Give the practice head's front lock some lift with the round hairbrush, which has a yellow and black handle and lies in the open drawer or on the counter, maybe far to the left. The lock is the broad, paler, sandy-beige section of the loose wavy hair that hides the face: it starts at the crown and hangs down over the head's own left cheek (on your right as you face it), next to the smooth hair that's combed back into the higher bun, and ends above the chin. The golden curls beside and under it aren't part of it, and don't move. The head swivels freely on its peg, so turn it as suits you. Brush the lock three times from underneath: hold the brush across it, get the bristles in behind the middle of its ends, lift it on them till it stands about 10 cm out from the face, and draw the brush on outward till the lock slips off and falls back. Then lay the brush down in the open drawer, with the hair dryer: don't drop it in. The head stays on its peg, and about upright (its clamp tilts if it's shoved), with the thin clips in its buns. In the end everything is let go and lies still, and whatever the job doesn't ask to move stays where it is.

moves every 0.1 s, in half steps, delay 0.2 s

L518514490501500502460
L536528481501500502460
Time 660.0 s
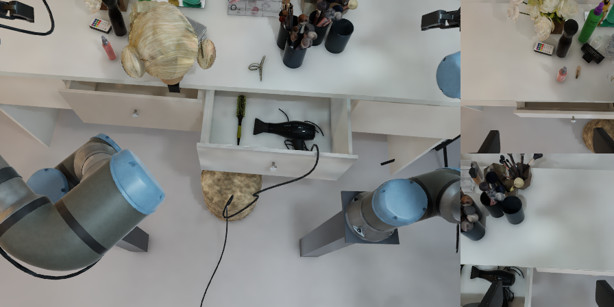C569 R627677399500587549600500499087 L372680403502588547600499498088

L570554462501502504460
L590568452502502506465
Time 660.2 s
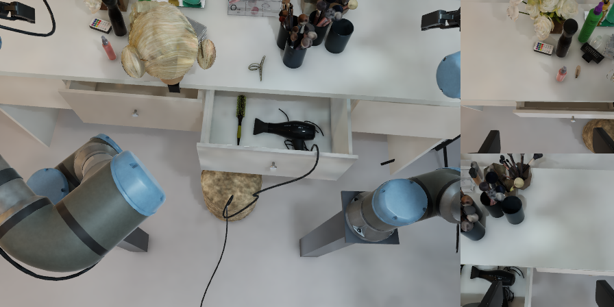C569 R627677399500587549600500499087 L375682402502588547600500498070

L611584444502502508481
L615586443502502508488
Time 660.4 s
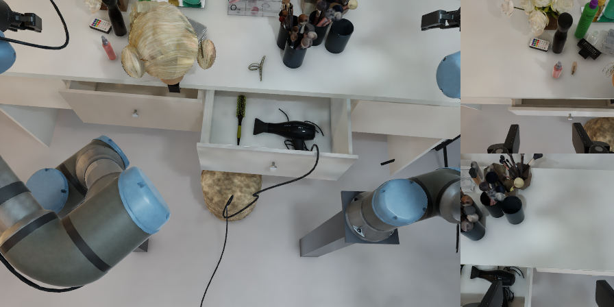C569 R627677399500587549600500499087 L383688398501588548600501497047

L617590444502502508500
L618588446502502508500
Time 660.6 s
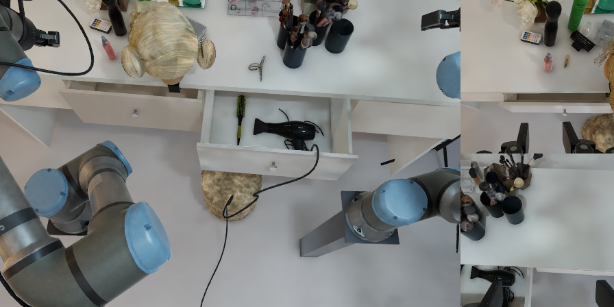C569 R627677399500587549600500499087 L393696393499588548600503497035

L615586451502502508500
L612582456502502508500
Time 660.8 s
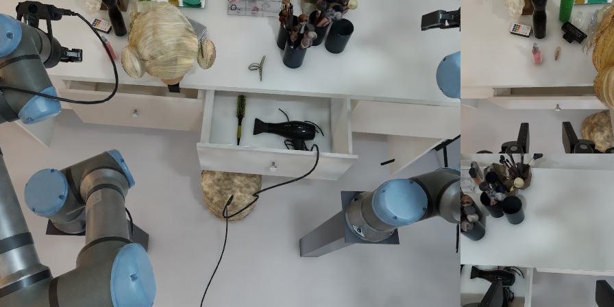C569 R627677399500587549600500499087 L403704388497587549600506496035

L614584462502502508500
L618584467502500508500
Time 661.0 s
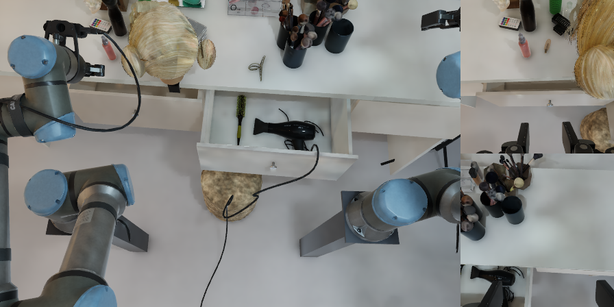C569 R627677399500587549600500499087 L414711384495587550600508495035

L622588474502500508500
L626592481502500508500
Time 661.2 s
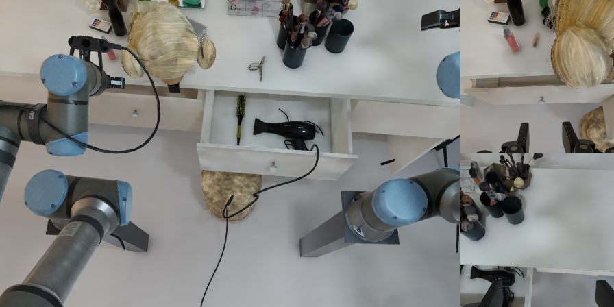C569 R627677399500587549600500499087 L424719381493586550599510495035

L629594491502502508500
L630594497500502508500
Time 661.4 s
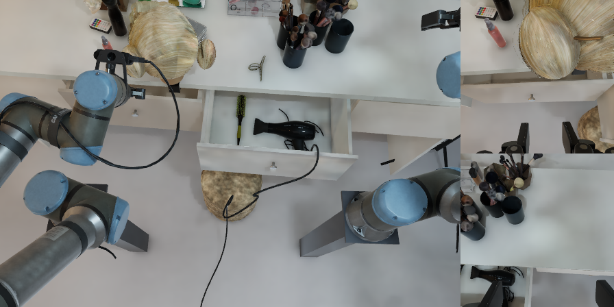C569 R627677399500587549600500499087 L435726379491586551599513495035

L627592506500502508500
L629592512500500506500
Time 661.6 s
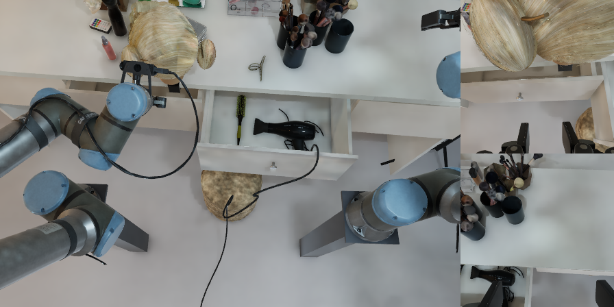C569 R627677399500587549600500499087 L447735378490585551599515495035

L627594519502500506500
L626596523502500506500
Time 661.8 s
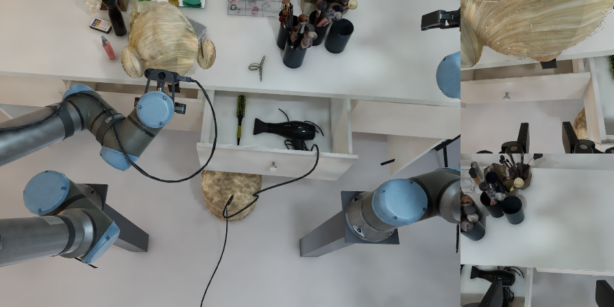C569 R627677399500587549600500499087 L458743379488585551598518494035

L623600526500502508500
L619600527500502508500
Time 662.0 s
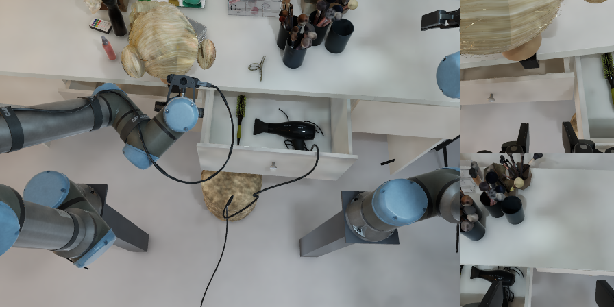C569 R627677399500587549600500499087 L470752381486584552598519495035

L614606531498500507500
L610610532497500505500
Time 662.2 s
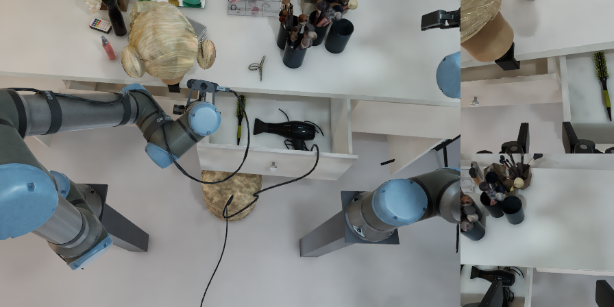C569 R627677399500587549600500499087 L481761384484584552597522494035

L600618535493500504500
L596624534493500504500
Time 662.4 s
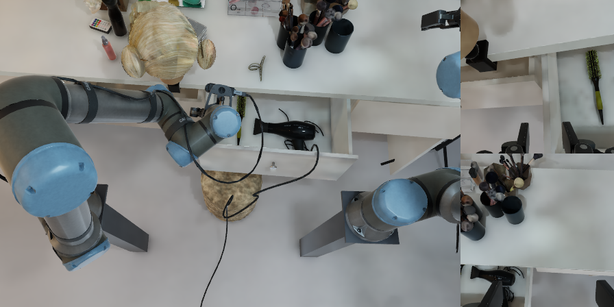C569 R627677399500587549600500499087 L490771387483584551597524494035

L581626532488500503500
L572622531488498503500
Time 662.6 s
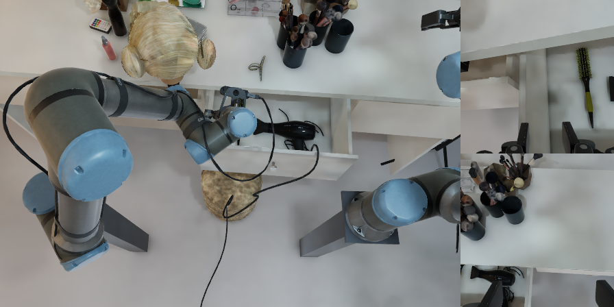C569 R627677399500587549600500499087 L499781390482585549597525493035

L555612525486498502500
L545604524486498502500
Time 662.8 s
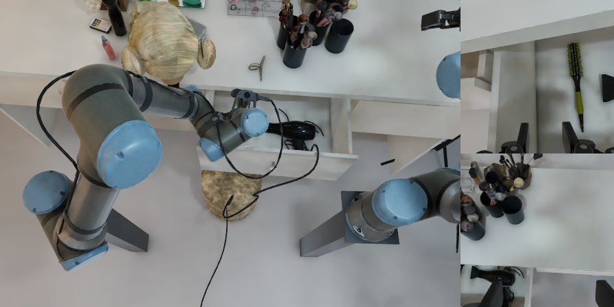C569 R627677399500587549600500499087 L506792393481587546596525492035

L534590517486498502500
L529584514486498502500
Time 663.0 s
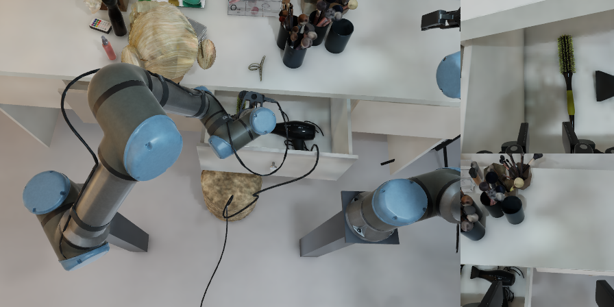C569 R627677399500587549600500499087 L510802395480589542596525492035

L521568508488498502500
L515560508488498502500
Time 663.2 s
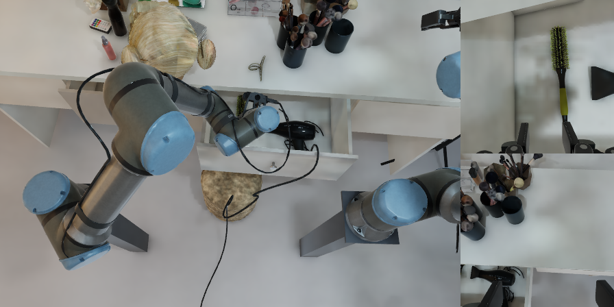C569 R627677399500587549600500499087 L513809396479590538596526492035

L507534504494500502500
L504516501
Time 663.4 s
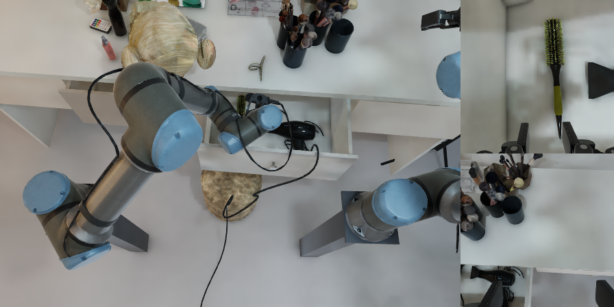C569 R627677399500587549600500499087 L515815397479591535596526491035

L499502498
hold
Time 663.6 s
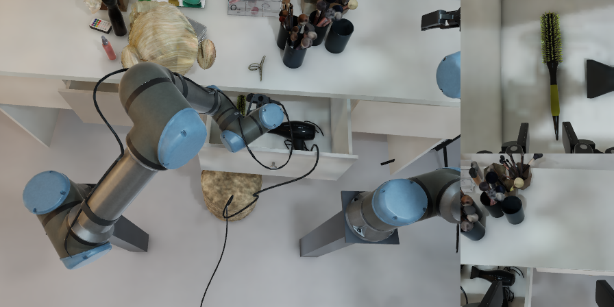C569 R627677399500587549600500499087 L515816397478592534596526491035

hold
hold
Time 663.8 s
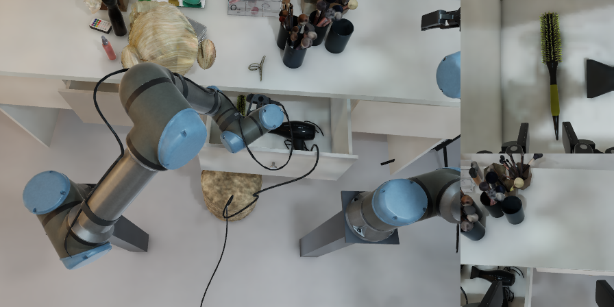C569 R627677399500587549600500499087 L515816397478592534596526491035

L500524500496498501500
L501544502494498502500
L501570504492498502500
L499578504493498504500
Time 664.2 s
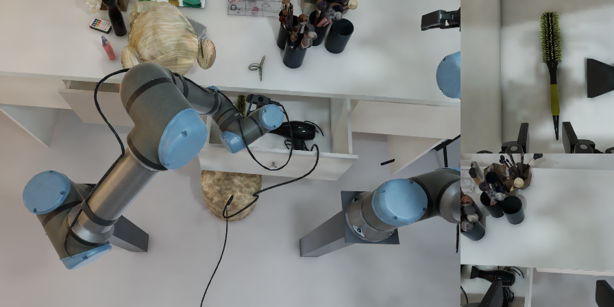C569 R627677399500587549600500499087 L515820397478592532596526491035

L502582508490496503500
L503580510488496503500
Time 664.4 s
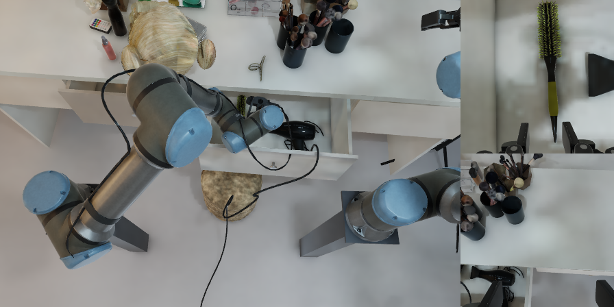C569 R627677399500587549600500499087 L515827397477592530596527491035

L501568516486494502500
L498560521487496504500
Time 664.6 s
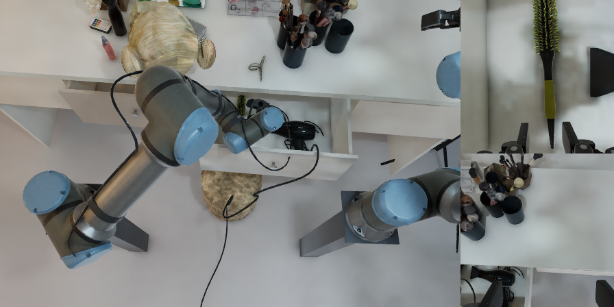C569 R627677399500587549600500499087 L516834398475593527596528492035

L495546526488496502500
L493542525490496501500
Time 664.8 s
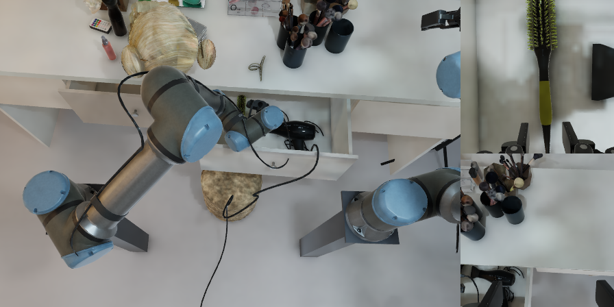C569 R627677399500587549600500499087 L516839400474594522596528492035

L492534521492496500500
L492530517492496500500
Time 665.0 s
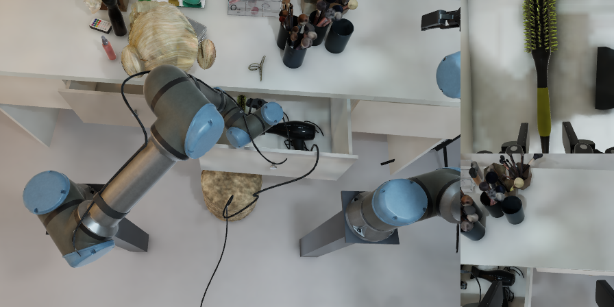C569 R627677399500587549600500499087 L515843402474595519596528492035

L493526512494498502500
L494524508
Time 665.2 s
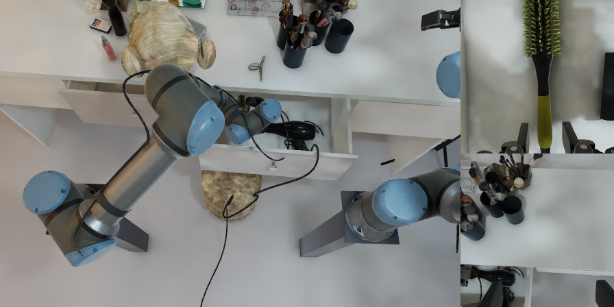C569 R627677399500587549600500499087 L514846404473595516596529492035

L497516503
L498506501
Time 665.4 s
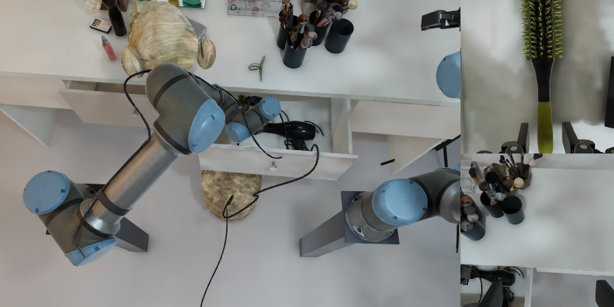C569 R627677399500587549600500499087 L514848405472595515595529492035

hold
hold
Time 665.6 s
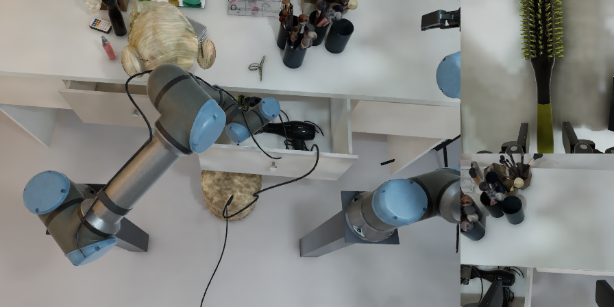C569 R627677399500587549600500499087 L514849405472595515595529492035

L499502502499500498465
L497506503499500498465
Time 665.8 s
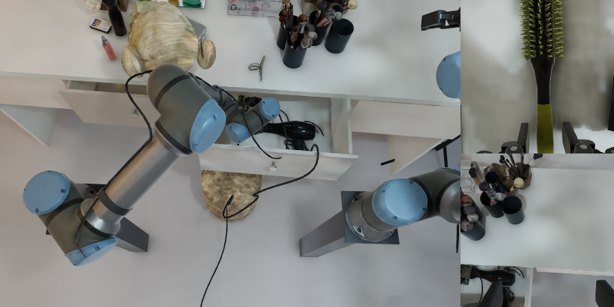C569 R627677399500587549600500499087 L514849405472595515595529492035

L497508503498500499465
L498508501498500501482
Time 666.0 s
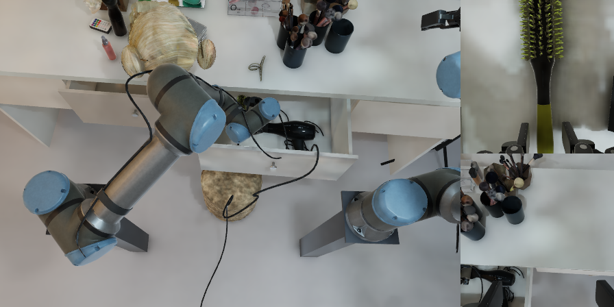C569 R627677399500587549600500499087 L514849405473595515596528492018

L498504501498500501485
L498502499500500500485
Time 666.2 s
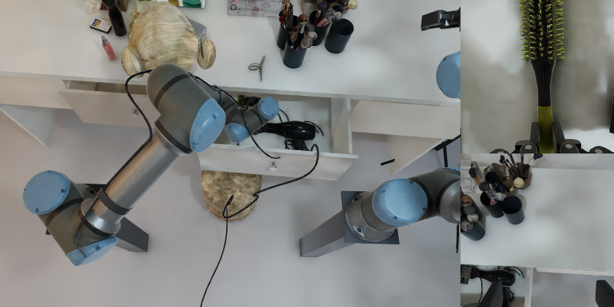C569 R627677399500587549600500499087 L513850405473595514596528492015

L496486493501504504485
L494472485504506505490
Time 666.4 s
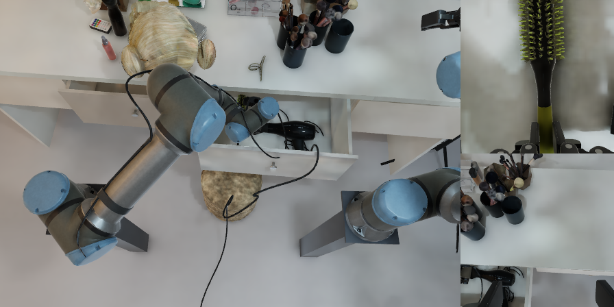C569 R627677399500587549600500499087 L513850405473595514596528492015

L491450476505514509490
L490438472507518510490
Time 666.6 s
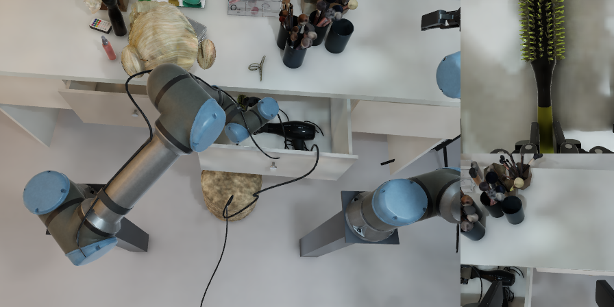C569 R627677399500587549600500499087 L512848404471595515595530491015

L485418471507530517490
L481404472509536522490
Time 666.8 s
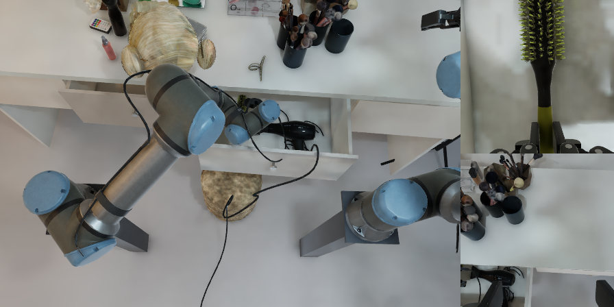C569 R627677399500587549600500499087 L511844401469593518593533486015

L478390482506544527490
L478386488506544527490
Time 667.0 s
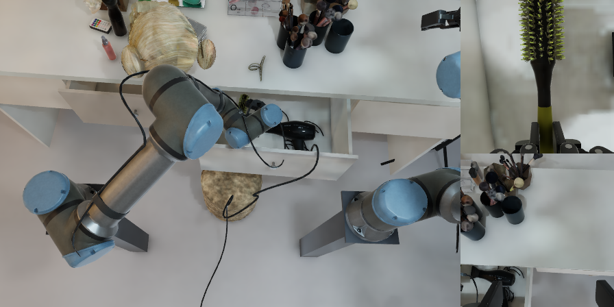C569 R627677399500587549600500499087 L509836399466591524589540477015

L475384495502546527490
L473386493497544526490
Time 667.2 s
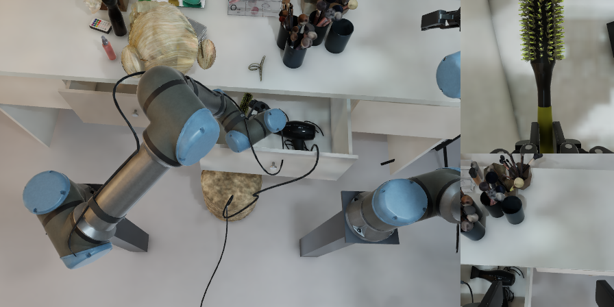C569 R627677399500587549600500499087 L507826398461587531581548466015

L466388491493542525490
L462390486491538526490
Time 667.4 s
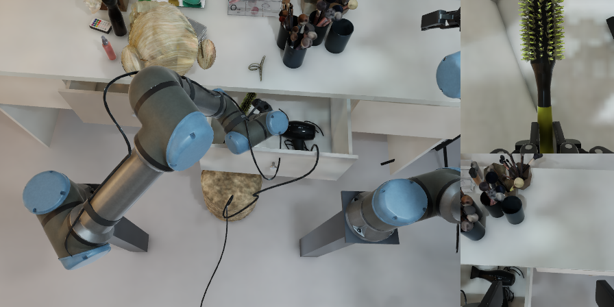C569 R627677399500587549600500499087 L505816397459584536571554455015

L452398472487532520490
L445406462483528520490
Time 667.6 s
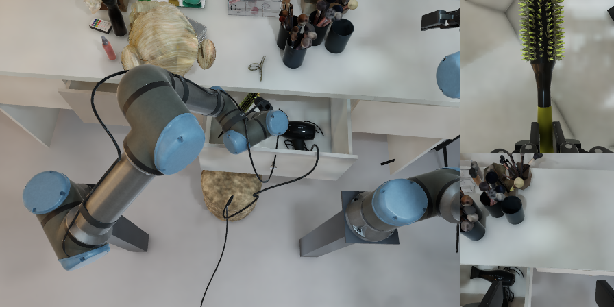C569 R627677399500587549600500499087 L501806396457582539561558445015

L433420451481520512490
L430428446482514510490
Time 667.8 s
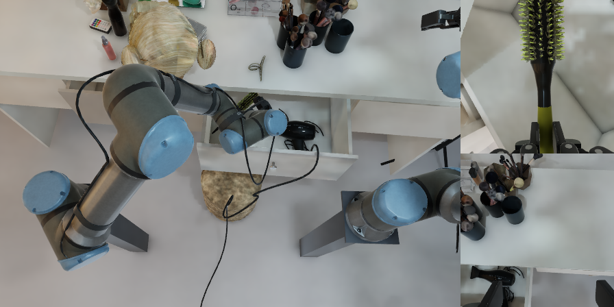C569 R627677399500587549600500499087 L496798393456581539552558437015

L422438442484506501490
L422442440487504498490
